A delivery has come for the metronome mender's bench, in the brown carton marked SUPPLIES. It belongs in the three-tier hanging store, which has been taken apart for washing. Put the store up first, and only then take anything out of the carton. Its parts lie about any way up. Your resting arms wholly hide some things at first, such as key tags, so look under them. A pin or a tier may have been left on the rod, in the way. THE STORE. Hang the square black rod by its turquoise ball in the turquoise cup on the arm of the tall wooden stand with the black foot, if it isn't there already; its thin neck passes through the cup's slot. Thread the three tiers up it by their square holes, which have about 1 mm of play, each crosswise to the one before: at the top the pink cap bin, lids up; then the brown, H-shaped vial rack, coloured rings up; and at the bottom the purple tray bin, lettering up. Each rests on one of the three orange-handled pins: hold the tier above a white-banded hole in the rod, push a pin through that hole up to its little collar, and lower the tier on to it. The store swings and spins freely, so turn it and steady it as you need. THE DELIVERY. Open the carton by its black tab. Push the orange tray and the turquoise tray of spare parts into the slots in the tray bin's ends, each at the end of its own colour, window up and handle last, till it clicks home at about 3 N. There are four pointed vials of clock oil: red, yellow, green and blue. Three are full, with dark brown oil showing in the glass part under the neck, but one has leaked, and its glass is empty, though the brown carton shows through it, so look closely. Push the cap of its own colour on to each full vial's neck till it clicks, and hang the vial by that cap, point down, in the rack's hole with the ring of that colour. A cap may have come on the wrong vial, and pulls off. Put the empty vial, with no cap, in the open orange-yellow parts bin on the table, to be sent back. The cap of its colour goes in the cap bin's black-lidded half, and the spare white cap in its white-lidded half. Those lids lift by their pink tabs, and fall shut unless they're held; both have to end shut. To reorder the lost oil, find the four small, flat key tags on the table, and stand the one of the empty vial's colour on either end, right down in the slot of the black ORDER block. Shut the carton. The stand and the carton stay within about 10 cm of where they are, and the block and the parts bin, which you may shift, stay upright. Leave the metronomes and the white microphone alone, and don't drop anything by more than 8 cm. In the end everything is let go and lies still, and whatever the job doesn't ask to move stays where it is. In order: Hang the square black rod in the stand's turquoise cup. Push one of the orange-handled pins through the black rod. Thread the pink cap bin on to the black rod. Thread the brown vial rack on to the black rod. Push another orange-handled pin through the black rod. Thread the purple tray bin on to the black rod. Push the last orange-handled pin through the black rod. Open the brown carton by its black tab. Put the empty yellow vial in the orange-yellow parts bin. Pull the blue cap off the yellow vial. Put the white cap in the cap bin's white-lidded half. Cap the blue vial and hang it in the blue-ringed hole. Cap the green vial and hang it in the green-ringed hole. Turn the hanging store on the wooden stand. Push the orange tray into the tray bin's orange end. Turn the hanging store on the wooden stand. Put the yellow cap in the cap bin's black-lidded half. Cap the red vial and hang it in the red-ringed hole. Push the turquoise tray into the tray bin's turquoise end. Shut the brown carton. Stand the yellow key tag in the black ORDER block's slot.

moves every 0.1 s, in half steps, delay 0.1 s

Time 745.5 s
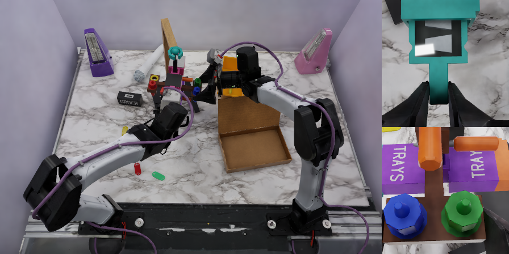C559 R509689404403523512513502599070 L489701375508560580599500489014

L501494507
L502494505
L500496504
L500496504
L500496504
L500496504
L501496503
L501496503
L501496503
L501496503
L501496503
L501496503
L501496503
L501496503
L501496503
L501496503
L501496503
L501496503
L501496503
L501496503
L501498503
L501498503502500501515
L501498503502500501515
L499498502502500501513
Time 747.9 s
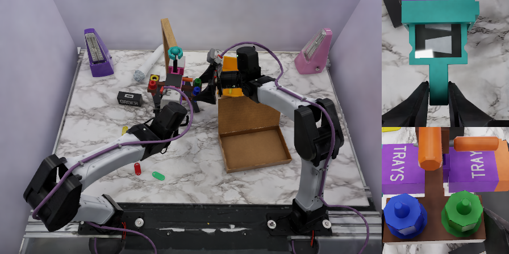C559 R509689403403523511512502599070 L490699377509557582599499490020

R501500507 L491516487492502507500
R502500510 L489524481488502510500
R502500510 L489524481487504509500
R501502507 L489524481487502509500
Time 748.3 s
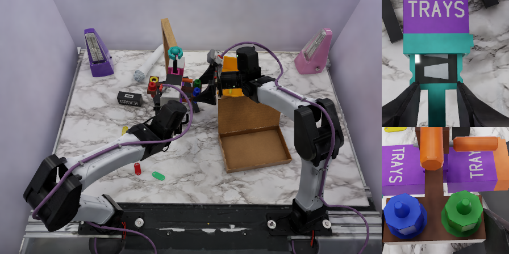C559 R509689403403522510511503599070 L491697379510554584600496491028

R501500507 L489524481488502510500
R501500507 L491522482489502508500
R501500507 L491520482504502506500
R501500507 L493518483516502504500
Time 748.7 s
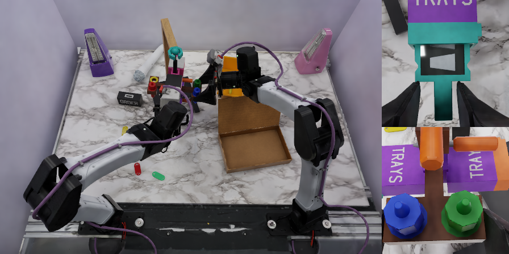C559 R509689403403522510511503599070 L489699377508557582600499491028

R499500506 L490518484528500503500
R501500507 L496506489541500498500
R501500507 L503488504553498493500
R501500507 L508474515557496488500
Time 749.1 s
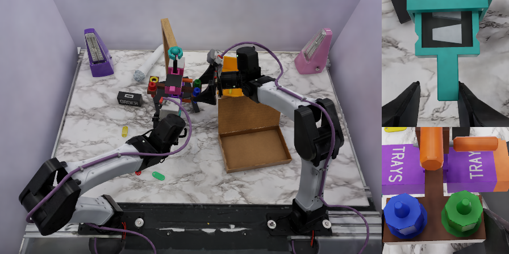C559 R509689403403522510511503599070 L487705373508551586599504489028

R499500506 L513464524559496485500
R499500506 L516456526552496481500
R501500507 L514462521538496486500
R502500505 L509468513526498488500
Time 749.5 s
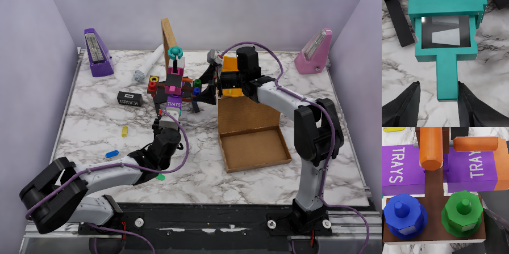C559 R509689403403523510511503599070 L488705375509532594599504489028

L505474507518498491500
L502488501510498494500
L499498497506498496500
L498502495
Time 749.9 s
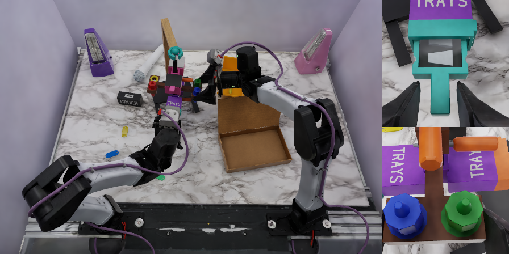C559 R509689403403523511512502599070 L489701377509524597600501490028

L498504495
L499504497
L501502498
hold
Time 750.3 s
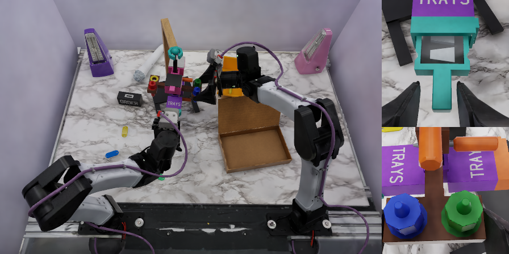C559 R509689403403523511512502599070 L489701376509522597600500491028

hold
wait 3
L506492514501502498500
L511482528502504496500
L514480534
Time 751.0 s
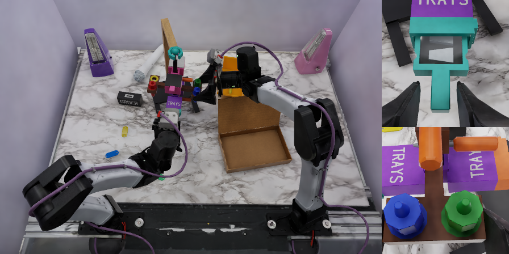C559 R509689403403523511512502599070 L489701376509522597600501491028

L516472539504504493500
L519468538504502491500
L517470538504502491500
L517470538506502492500
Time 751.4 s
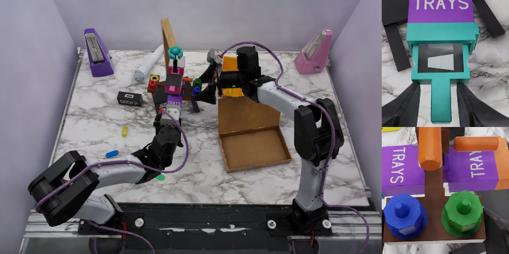C559 R509689404403523512513502599070 L490702379509524597600502491028

R498502495 L516466539506502492500
R498502495 L515464541506502492500
R498502495 L515464541506502492500
R498502495 L513466536506502492500
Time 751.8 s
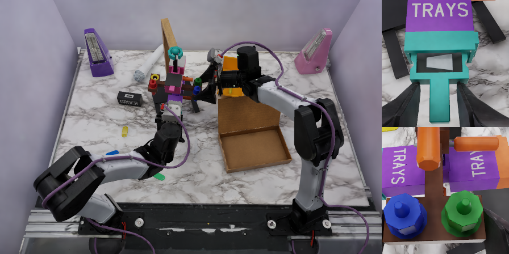C559 R509689404404523513514501599070 L490702383509524597600502491028

R498502495 L511474528505502494500
R498502495 L509480522505500494500
R498502495 L505484521504500496500
R498502495 L505484521
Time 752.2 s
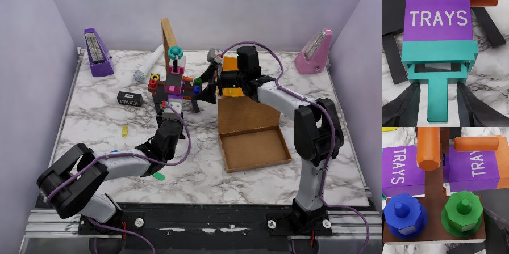C559 R509689404404523513514501599070 L491703384509524597600502491028

R498502495 L505480518504500496500
R498500495 L505476518505500494500
R498502495 L505474518505500494500
R498502495 L505474518505500494500
R498502495 L505474518505500494500
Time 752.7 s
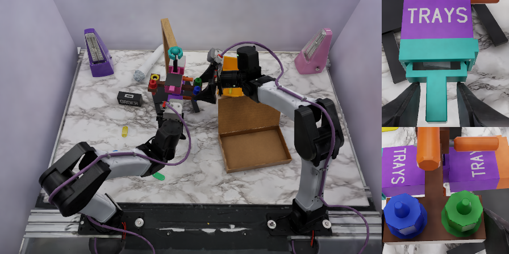C559 R509689404404523513514502599070 L491703384508525596600503491028

R498500495 L505476516505500494500
R498502495 L505480512504500496500
L506490505
L504490504
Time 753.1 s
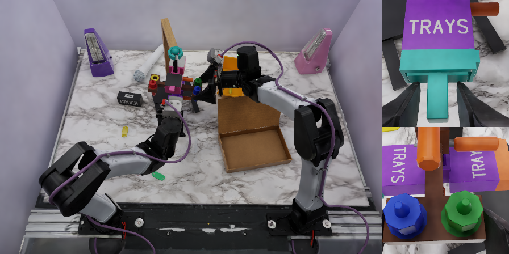C559 R509689404403523512513502599070 L491702386509524597600502491028

L503490504
L503490504
L503490504
R497502496 L503490504
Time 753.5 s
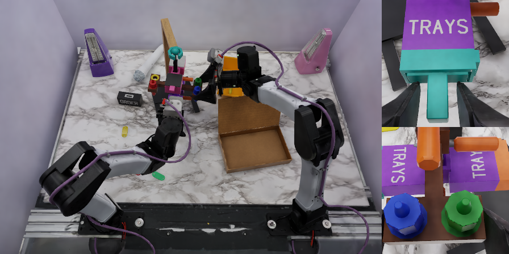C559 R509689404403523513513501599070 L491702386509524597600502491028

R497502496 L501492503
R497502496 L501494503
R498502495 L502494501
R498502495 L501494503
R497502496 L501494503
R497502496 L501494503
R497502496 L501494503
R497502496 L502494501
R497502496500498500515 L493504474500498500512
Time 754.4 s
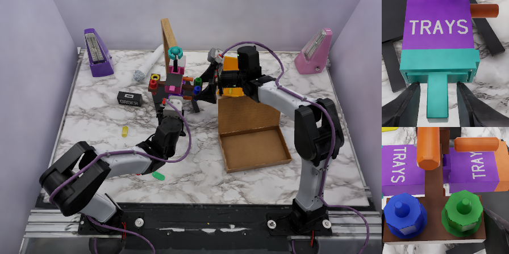C559 R510689404403523513513501599070 L491701386509523597600502491028

R497502496500498500515 L486512446497496501512
R499502497500500500513 L486514444497496501509
R506506514502508496500 L480530428493498505500
R513510524501512494500 L472554421488498512500
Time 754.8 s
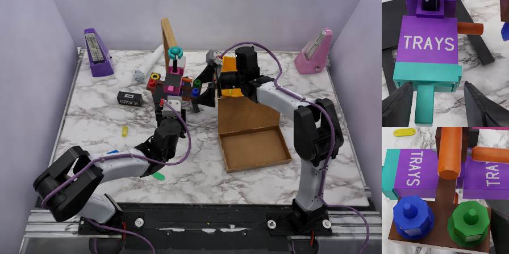C559 R507688401402520506506503600084 L492695384509518598600497491039

R543508517501512494500 L470554420478500513522
R570506508498510495500 L469540427471502513522
R572504503498508495500 L469540442469502513516
R577486503498518490500 L449546446455498518500
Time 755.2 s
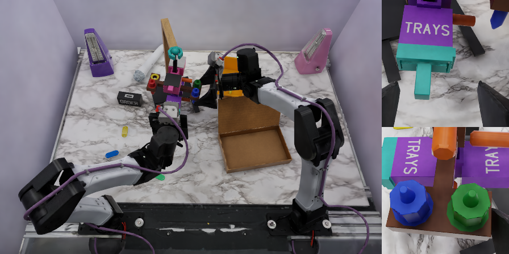C559 R511692401403523507509506599084 L491692377511518598599492491060

R569460501502524487500 L435554446443498521500
R565456494494534481500 L420562445432498524500
R564454498489542477500 L409568441425500525500
R562450506488548474500 L409592441418504531500
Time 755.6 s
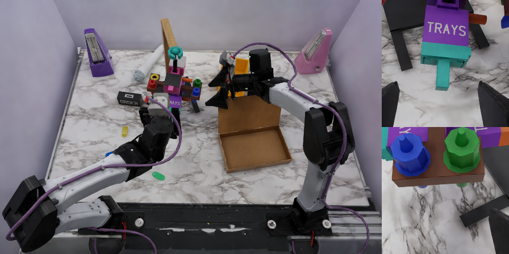C559 R520690400405528515518510598084 L485685375509529595599488494061

R566450511485554472500 L411610440412510534500
R570458512483556471473 L412614443410510529500
R571458511481556471473 L418608446410512524500
R569454510484556470480 L421602447411514518500
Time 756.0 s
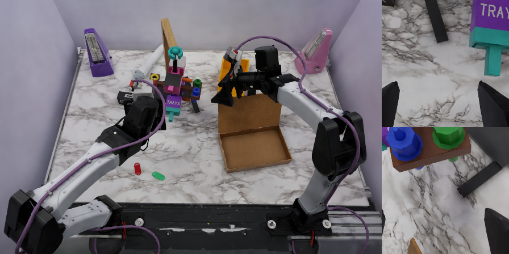C559 R527686399414542529538515591068 L472687376504553584600493500061

R566450506486554471500 L425594449412514514500
R566450502486554471500 L428590451414514511500
R569452501486554471500 L435588452413516508500
R569458501484556470500 L441586453415516505500
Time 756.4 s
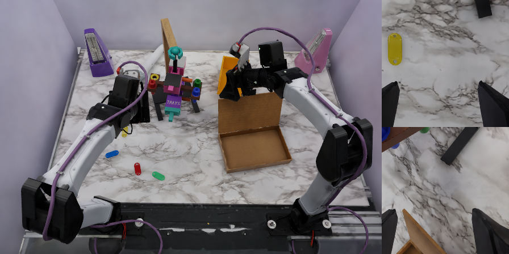C559 R535684400428556541559518579057 L459692380500575566600497504061

R569464501482554469500 L445584453416514503500
R570466499482556469500 L454582453417512501500
R572470498483556467500 L462580454415512500500
R572478498481556466500 L474584458415510500500
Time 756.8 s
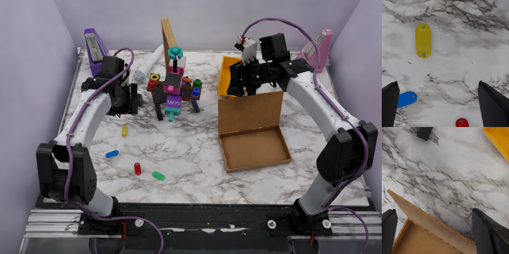C559 R542680399446569548577516562057 L448699386499590544600499504061

R569486496480552468500 L483584458416508498500
R555494501484542474500 L495570444429506498500
R552500499486538475500 L498560436434506498500
R547498499488534479500 L501546431440504499500
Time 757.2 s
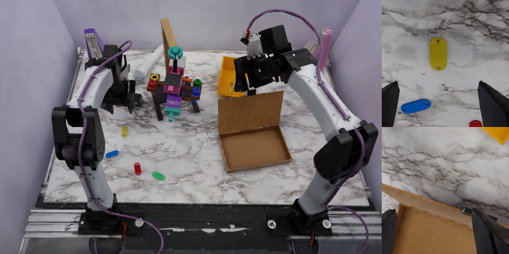C559 R549678398464579550589512544057 L444709393499598522600501502061

R542490501492530480500 L501540440443504498500
R538486503495528482500 L502544438445502499500
R534486504497524483500 L502542429445502497500
R532486507497524483500 L505530427453502497500
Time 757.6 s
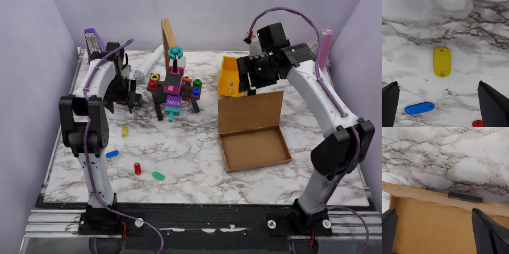C559 R553678398475584548594509534057 L443713396499599512600501502061

R533486510497524483500 L505520427461502498500
R534484512497526483500 L509514428466502496500
R535484511497526483500 L510514431468502497500
R536484509499524484500 L511514432469502496500
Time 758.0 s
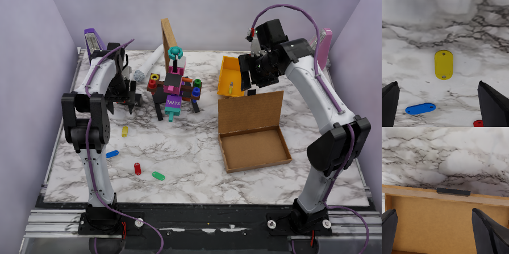C559 R555677398483587547597505526057 L443714397499600508600501502061

R530486506501520485500 L511514432469502496500
R527488504502514487500 L511514432468502497500
R522488504505512489500 L511514432468502497500
R519488507506508492500 L510514431468502497500
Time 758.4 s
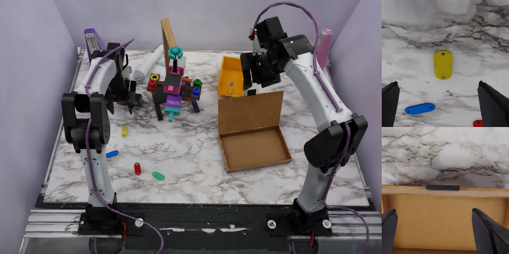C559 R557677398488588545598503520057 L443714396499600508600501502061

R516488508506508492500 L509514433470502498500
R516488508506508492500 L508514439472502497500
R514488507506506492500 L506512447476502499500
R510488507505504494500 L503510459480502499500
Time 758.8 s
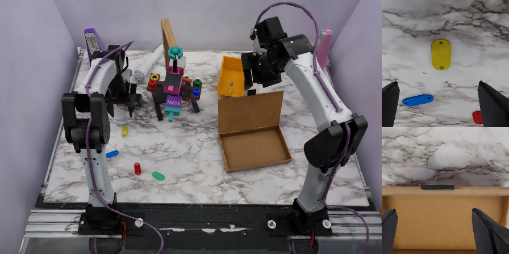C559 R558677399491588546598501518057 L443715392500600501600500502061

R504492504 L502504474488502501500
R502496501 L503500486494502499500
L503498495
hold
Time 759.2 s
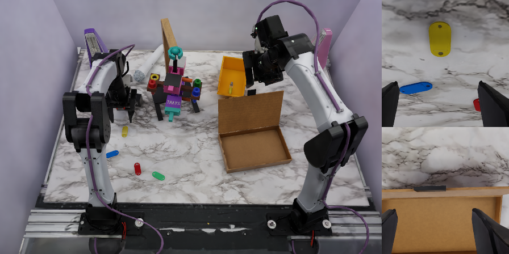C559 R559675399494587548599498516057 L443716388500600494600500502061

L503498504
L502498505
L502498505
L500498504
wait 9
R491526504501496503489 L501522498506500501490
R486546511501494503489 L502542496510502498490
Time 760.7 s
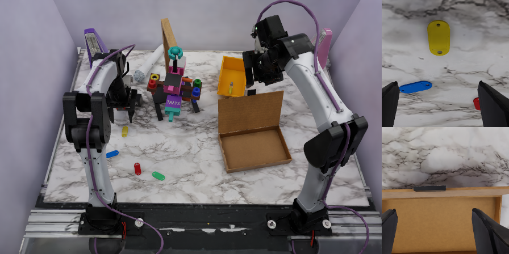C559 R559676399494587548599498516056 L444716388500600494600500501060

R485546513503494504492 L503544495510502498492
R484524519511494505500 L503536504512502499500
R486506524517496506500 L503522517516500499500
R489504521517496506500 L504522515515500501500
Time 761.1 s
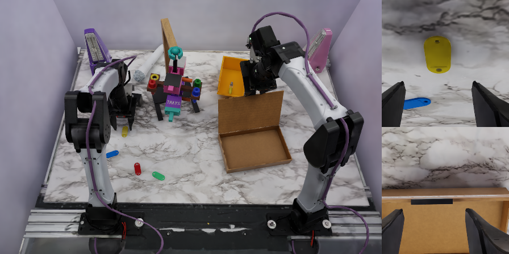C559 R559687398494590542598498517047 L444725385501600492600499501051

R494496517517496506500 L502520510512500499500
R495488515515496505500 L502514510509500500500
R496482518515498505500 L501510512509500500500
R496476522516498504500 L500510509508500502500
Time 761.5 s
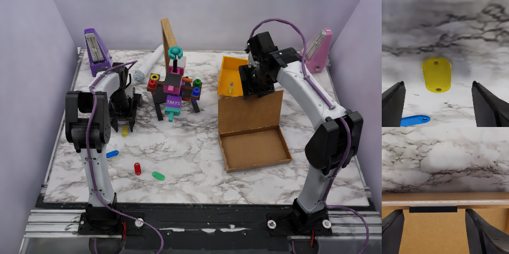C559 R558691398494590542598498518047 L444729386501600495600499500051

R496476521514500503500 L499514506
R496476521514500503500 L498518504
R496476521514500503500 L499518506
R498476521514500503500 L498514504
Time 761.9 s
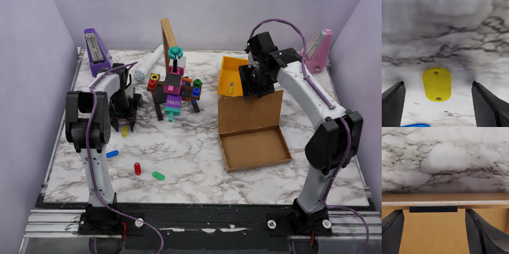C559 R558691398494590543598498518047 L444730387501600497600499500051

R498476521513500502500 L499512502
R497476519512500504500 L498510499
R500478513510500503500 L499510497
R501480512508500502500 L499510497
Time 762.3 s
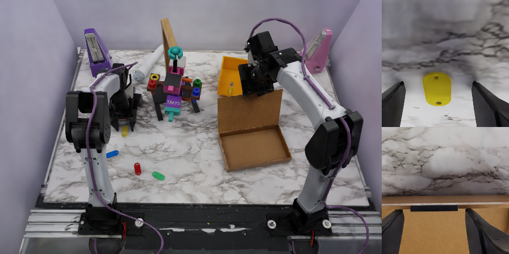C559 R558690399493589545598499518047 L444731387501600498600499500051

R503482508506500501500 L499510497
R502488505 L499510497
R504494502 L499510497
R505502494 L499510497
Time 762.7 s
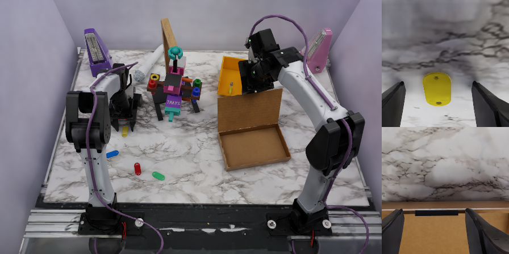C559 R557687402491587549598499518047 L444731387501600498600499500051

R507506490495502497500 L499510497
R505506489495502497500 L499510497
R505508489495502497500 L499510497
R504506488495500497500 L499510497
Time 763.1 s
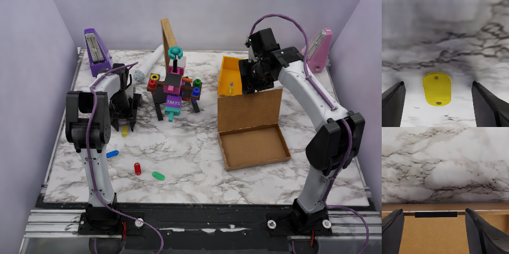C559 R557687402492586550598499518047 L444731387501600498600499500051

R505506489494500499500 L499510497
R504506491 L499510497
R503504495 L499510497
R497502496 L499510497
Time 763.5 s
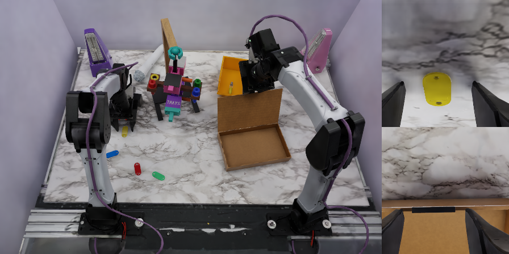C559 R558687401493587548598498518047 L444731387501600498600499500051

R496502498 L499510497
L499510497
L499510497
R497500501500500500480 L499504497
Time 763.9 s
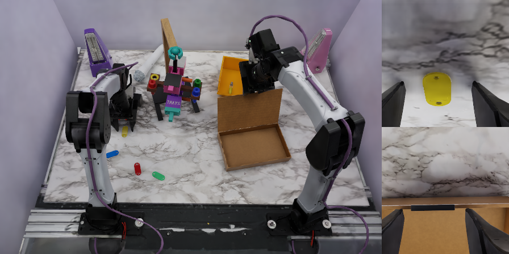C559 R558688400493588548598498518047 L444731387501600498600499500051

R497500501500500500480 L499500497
R497500501500500500485
hold
hold
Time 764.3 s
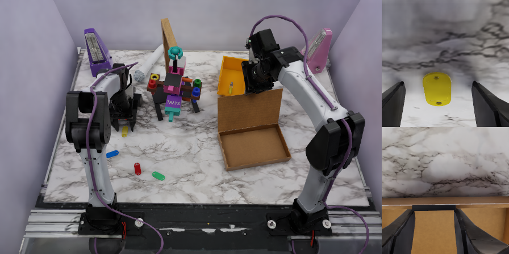C559 R558688400493588548598498518030 L444731387501600498600499500051

hold
R505492476504502502507 L499500497500500500460
R510484449506504501500 L499500497500500500460
R516482423508504502500 L499500497499500502470
R519482404509504500500 L496500498499500502490
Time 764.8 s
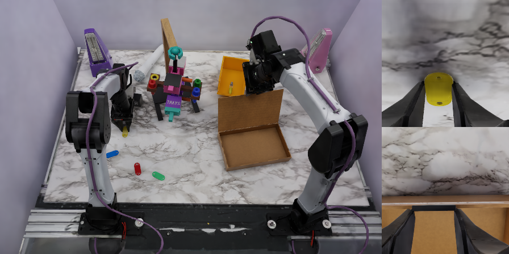C559 R558686397492587549598499518030 L444731387501600498600499500020

R518494406511504501500 L496500498499500502490
R515506416511504501500 L496500498499500502490
R514522422509506500500
R500500500500500500500 L500500500
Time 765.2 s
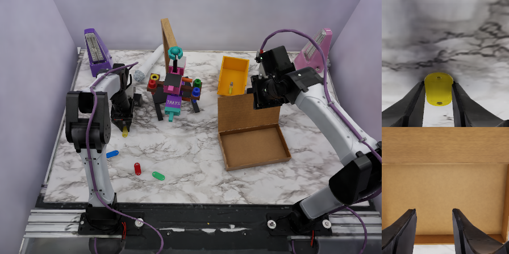C559 R562682381491585553598499518027 L444731387501600498600499500020

R500500500
R496502516
R501524494
R503526490495498497500
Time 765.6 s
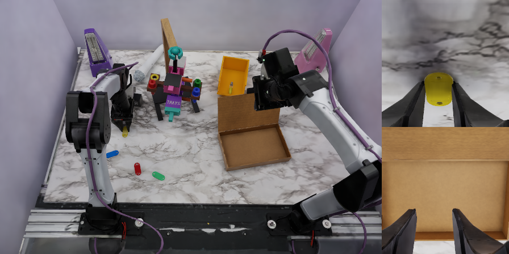C559 R561679380490583555598500518027 L444731387501600498600499500020

R503526490495498497500
R499526520490498497529 L500484500
R494524548486496497529 L500468500500500500490
R489524571482496496521 L500454500
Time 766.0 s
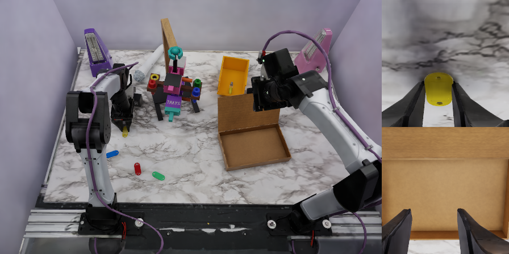C559 R561680380490584554598499518045 L444731387501600498600499500020

R489522566484496496500 L501452503
R489520548487496496500 L501446507
R493510532488496496500 L499446511
R493500532492498498500 L500446509507500499490
